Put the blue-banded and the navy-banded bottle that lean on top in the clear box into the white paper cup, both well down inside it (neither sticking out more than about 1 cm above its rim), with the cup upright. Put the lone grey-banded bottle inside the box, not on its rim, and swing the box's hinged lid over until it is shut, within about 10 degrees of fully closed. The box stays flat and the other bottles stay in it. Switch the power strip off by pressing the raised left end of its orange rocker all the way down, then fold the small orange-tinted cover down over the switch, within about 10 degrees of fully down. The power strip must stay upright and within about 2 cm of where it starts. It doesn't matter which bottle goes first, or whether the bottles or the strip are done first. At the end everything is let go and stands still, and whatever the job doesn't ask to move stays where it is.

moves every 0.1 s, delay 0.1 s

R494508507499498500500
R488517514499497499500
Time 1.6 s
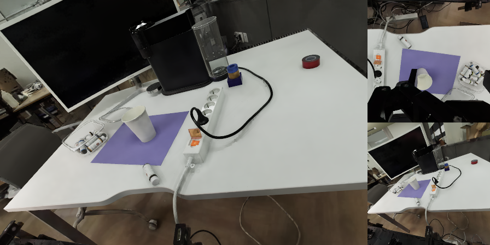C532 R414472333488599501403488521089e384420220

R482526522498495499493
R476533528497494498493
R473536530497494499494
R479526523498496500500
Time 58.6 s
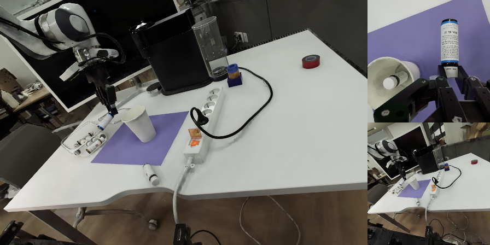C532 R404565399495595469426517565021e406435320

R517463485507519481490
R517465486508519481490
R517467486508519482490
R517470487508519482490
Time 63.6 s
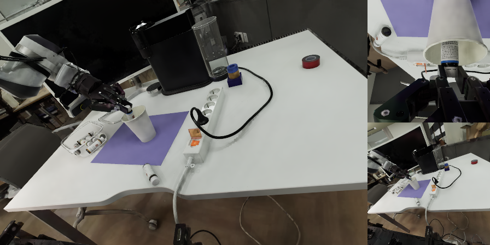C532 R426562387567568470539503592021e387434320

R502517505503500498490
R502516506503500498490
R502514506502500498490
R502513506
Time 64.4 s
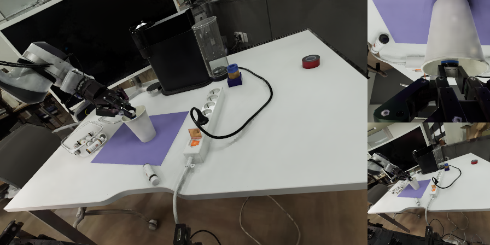C532 R426567388567567470539502592021e387437323

R499505502
R499504501502500500514
R500503500501501500513
R500503499501501500513
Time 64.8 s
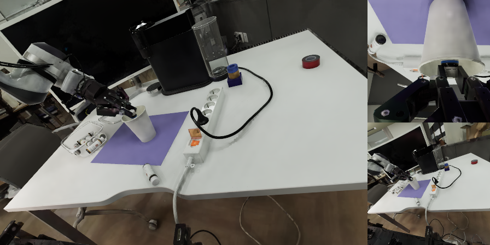C532 R426567388568567471538502593024e386437323

R500503499501501500506
R500503499
R500503499
R499503499
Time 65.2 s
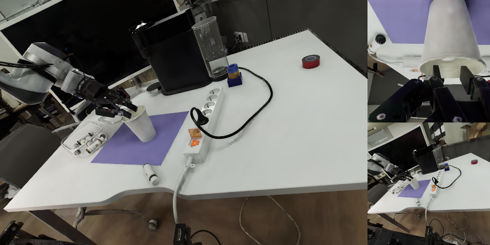C532 R427567388568567471538501592034e386437323

R499503499
R499503500
R499503500
R499502499
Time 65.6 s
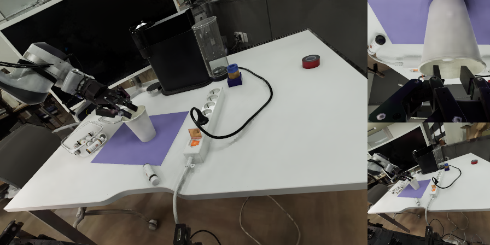C532 R427567389568567471539501592034e386437323

hold
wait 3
R497486500
R494471502
R501461491502498501500
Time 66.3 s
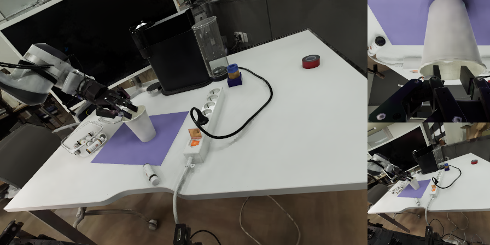C532 R426567389568567471539500592034e386436323

R510453478503497503500
R520464464504495505500
R528477454504494506500
R532490450505492506500
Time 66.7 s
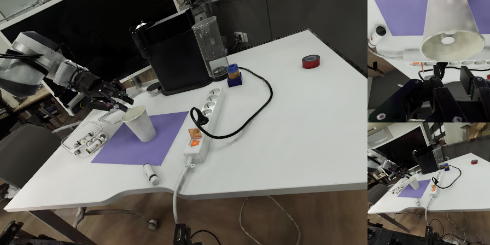C532 R429559386567570474538497592034e387430317

R524495461503493505500
R523498463504494504505
R523499465504494504505
R527500462506493504505
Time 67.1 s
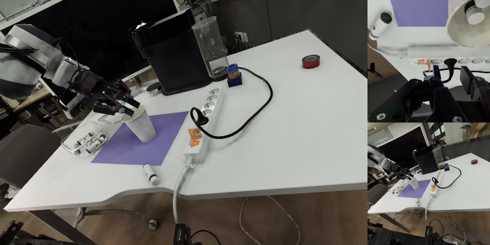C532 R437559375564574480534496594036e391423308

R521497469504494503500
R522496467505495504500
R523496467505494504500
R527498464507493504500
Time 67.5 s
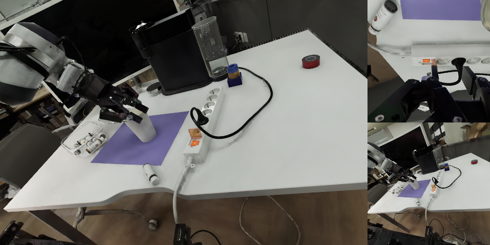C532 R444562367562577486530494595039e395419303

R520496469505495503500
R522501472505496503500
R524505477505495503500
R528512485504496502500
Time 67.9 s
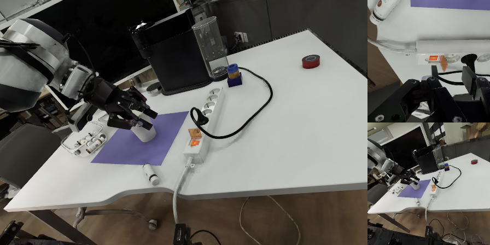C532 R452564359560580492527490596039e399417299

R530517489502497502500
R530523497
R528527504
R522523509e505519530
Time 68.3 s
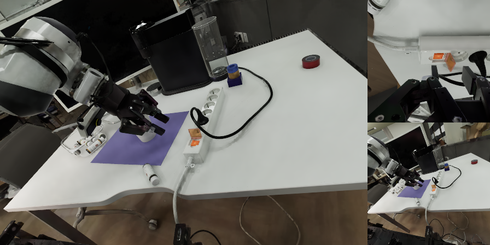C532 R459569354557582495526488596039e402418300

R523520510e504519529
R523517510500498498500
R523513509500497497500
R520510508500497497500
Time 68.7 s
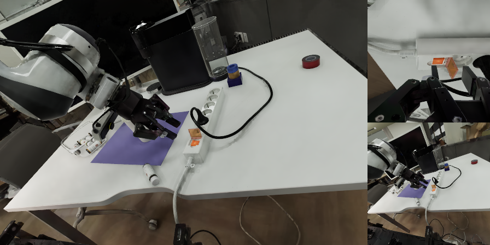C532 R465575355557582494526489596039e404423307

R518507507500497498500
R516505505
R515503504
R515503503
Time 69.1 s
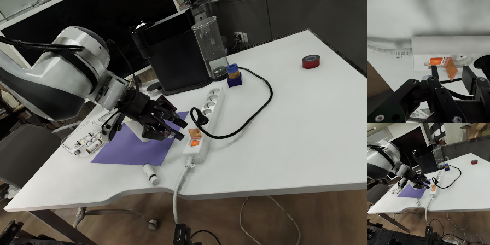C532 R468577356558582494526488596039e404425310

R515503503
R515503503
R513503503
R511502503e502505506
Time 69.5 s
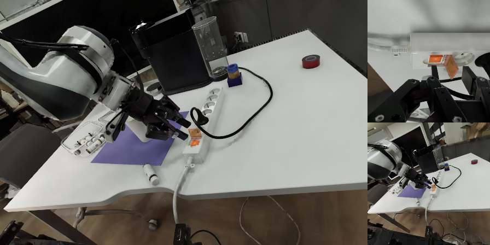C532 R471578355558581495525488596039e405426311

R509502504e501504505
R507501504
R506501505
R504500505500497498500
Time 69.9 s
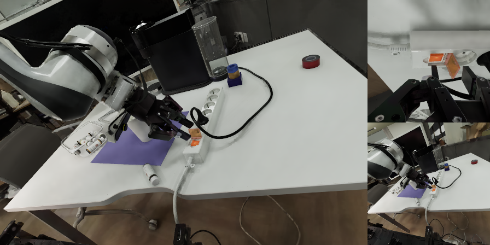C532 R472578355557582495526488596039e405427312

R504500505
R503500503
R502500501
hold
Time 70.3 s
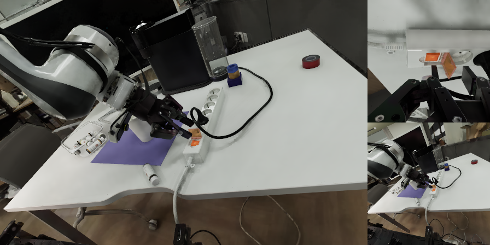C532 R473578356559581496523488596039e405427313

hold
hold
hold
R500505500
R501509501
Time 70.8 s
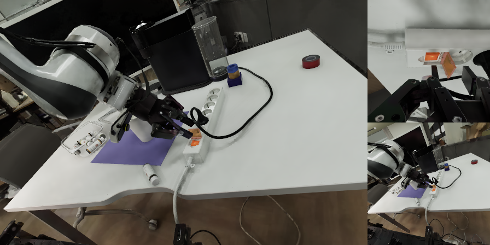C532 R473578356559581496523488596039e405428313

R502512501
R502510501
R502510501
R501509502
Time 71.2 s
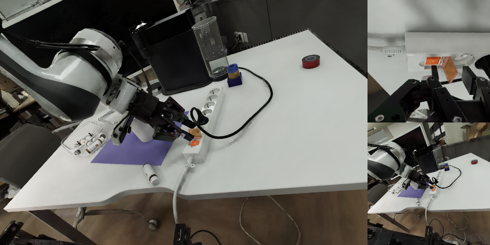C532 R473581356559581496523488596039e405429315

R501508502
R500507501
R500506501
R500506501e495506507
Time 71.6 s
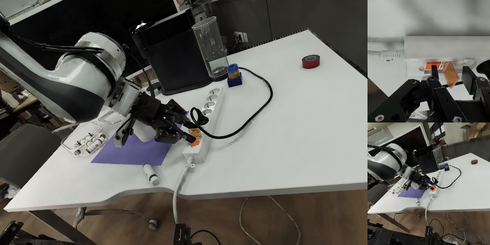C532 R474583356559581496523488596039e405431317

R500505501e494506507
R500505501
R499505501
R498505501
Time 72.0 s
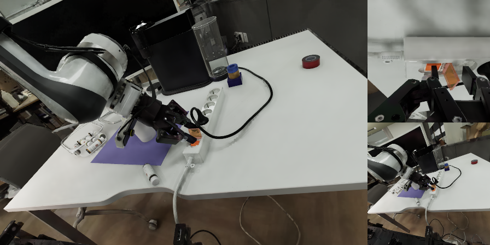C532 R474583356559580496523487597039e404432318

R498504500
R498504500
R498504500
R498503500
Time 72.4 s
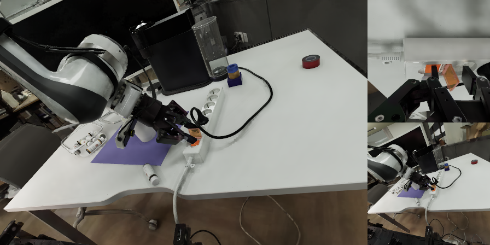C532 R474584357559581496523487597039e404432318

R499502500
R499502500
R499502500
R499502500
R499502500
R499502500
R499502500
R499502500
R499502500
R499495501498502502500
R498488502496503502500
R497484500494504503500
R498479497493503502500
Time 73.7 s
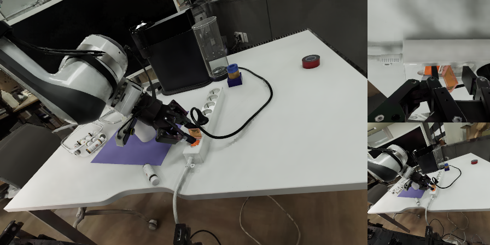C532 R473584357558582494526489596039e404432318

R498478488492503502500
R499476481493503502500
R498477476494504502500
R495479471494504502500
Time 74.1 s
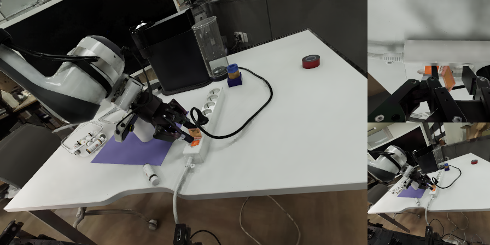C532 R473583357556582487529495596039e404432318

R493481467495503502500
R491482467496502502500
R491483469497501502500
R492483471497501502500
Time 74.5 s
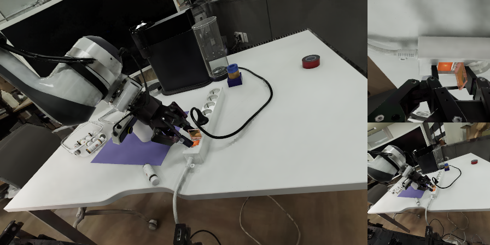C532 R472583352555582483532498595039e404431316

R494484474
R495486475
R496487477
R496487479
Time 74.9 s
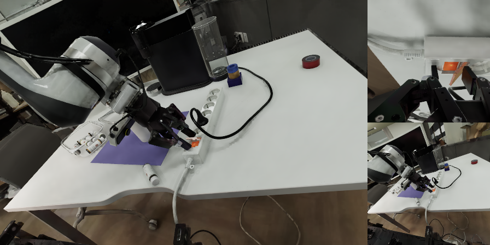C532 R471583350554582482532499595039e404430315

R497488481
R498488484e497488486
R499488487e497489488
R499489489
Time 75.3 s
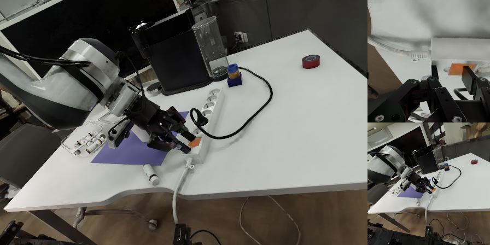C532 R471583347554582481533500594039e404430315

R498492491
R498494492
R498496492
R499497492
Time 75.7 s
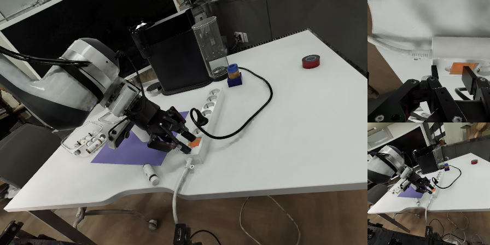C532 R471583347554582481533500594039e404430315

R499498493
R499499493
R499500493
R499500493
R499500493
R499500493
R499500493
R499500493
R499500493
R499500493
R499500493
R499500493
R499500493
R499500493
R499500493
R499500493
R499500493
R493488495
R486476497
R478471497502503503500
R470466496504508506500
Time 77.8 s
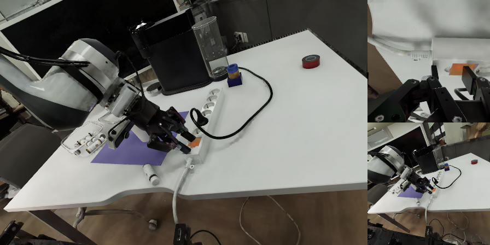C532 R470583347554582482533500595039e404429315

R467467491507513509500
R466470487508516512500
R466476483509517514500
R466481482510518515500
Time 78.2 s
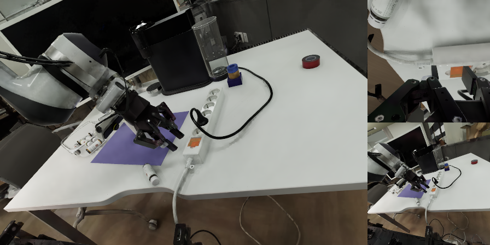C532 R462579348545587481545496589039e403425310

R466484483511518515500
R466485484511518515500
R466485485512518515500
R465484486512518515500
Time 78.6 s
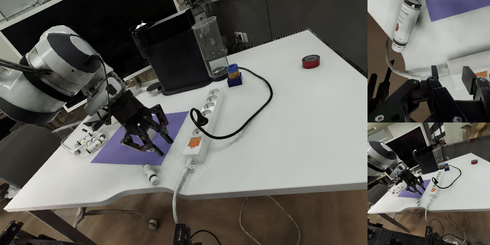C532 R454579346530594483563494578039e405421304

R466484486512517515500
R469484487511515514500
R474483488509511511500
R478483488508509509500
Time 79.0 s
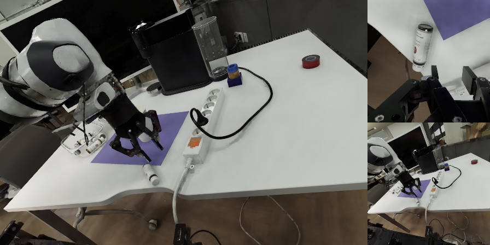C532 R446580344514598489577496564039e407419300

R480483489507507508500
R482484490506506507500
R483484490506505506500
R486484491505504505500
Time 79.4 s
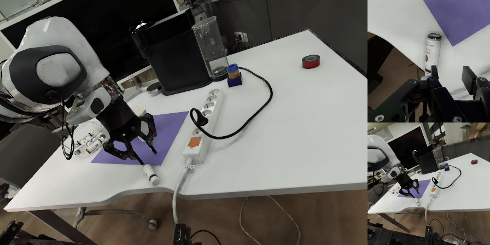C532 R441580343506600494583498555039e408418297

R486484491505504505500
R486484491505504505500
R489484492505502504500
R492483492504500503500
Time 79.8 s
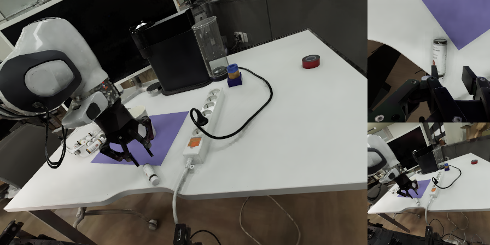C532 R438580343502600497587500549039e408417296

R495483492503499501500
R496483492
R496484492
R495484492
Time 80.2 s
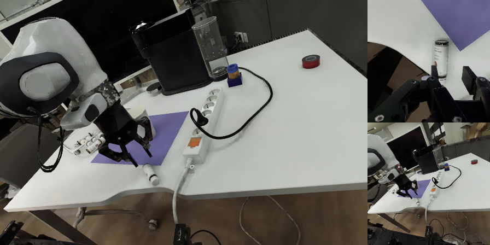C532 R438580342500600499588500548039e408417295

R496484494
R499485499
R501487503
R502491505
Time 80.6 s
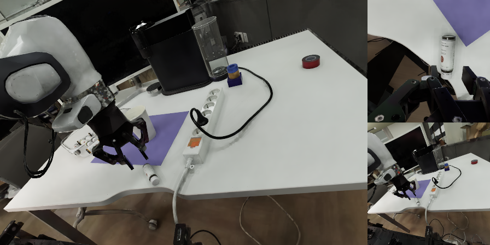C532 R436577340500600499587500550039e407415292

R501496504
R501500503
R500503501
R500503501
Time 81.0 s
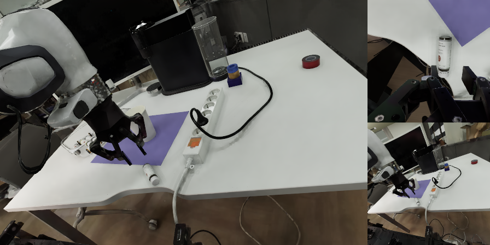C532 R436575340500600501587499550039e406414289

R501503501
R501503502
R501503502
R501503502
R501503502
R501503502
R501503502
R502517504
R502529505
R502529505
R502533504
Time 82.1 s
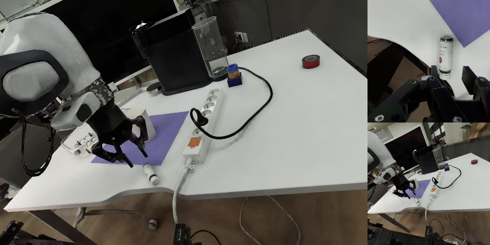C532 R436578340500600500587500550039e407416292

R503532504
R504528504
R504523503
R504519503
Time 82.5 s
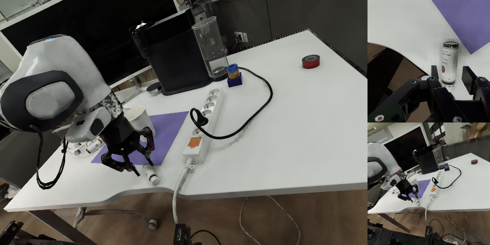C532 R436587341500600499587501549039e412421301

R503515503
R503512503
R502510502
R502507502
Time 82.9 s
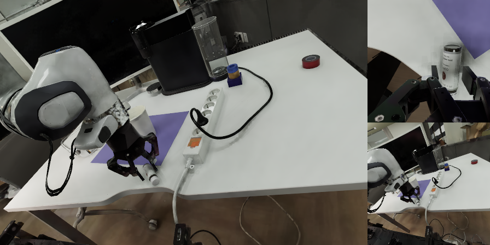C532 R436592341500600499587501549039e415425306

R502506502
R502506502
R502504502
R502503502
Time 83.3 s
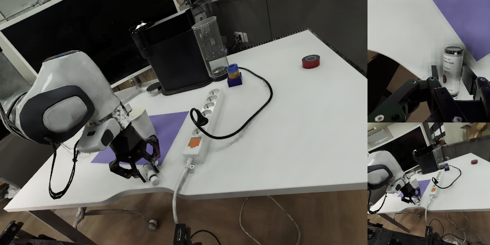C532 R436594341500600499587501549039e416427308

R502501502
R502500502
R502499502
R502499501
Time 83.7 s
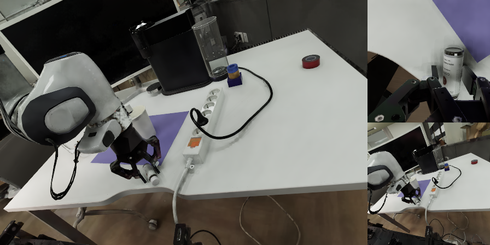C532 R436594341500600499587501549039e417427308

hold
hold
hold
R499499498
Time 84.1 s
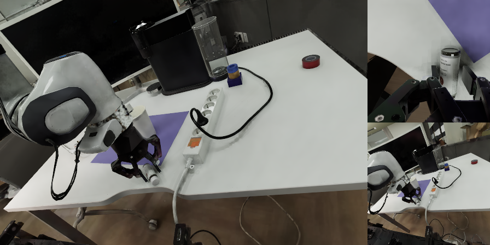C532 R437594342500600500587500550039e417427308

R499498499499499500461
R499497499499500500461
R499497499499500500463
R499498498499500500478
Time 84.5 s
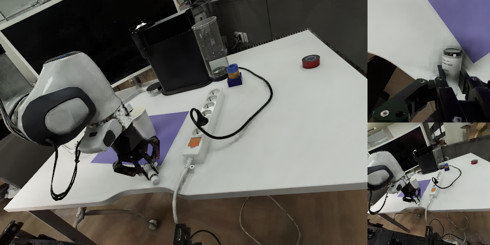C532 R437594342500600500587500550023e417427308

R499498498499500500478
R499498498499500500478
R499498498
R499498498
R499498498
R499498498
R499498498
